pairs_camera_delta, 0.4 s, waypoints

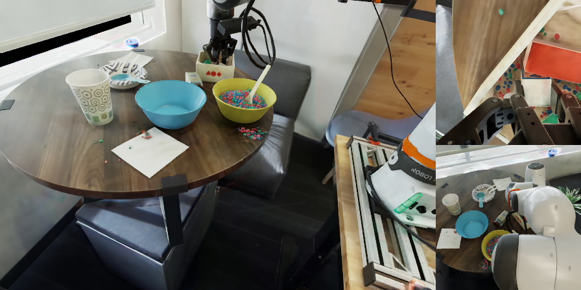R 9 -297 854, 0 72 69, -81 41 -42, 31. Camera 359, 9 -75 -65

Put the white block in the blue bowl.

position x=+1 y=-8 z=-8 rotation rx=+0.0 ry=-0.1 rz=+0.1 grip=-31
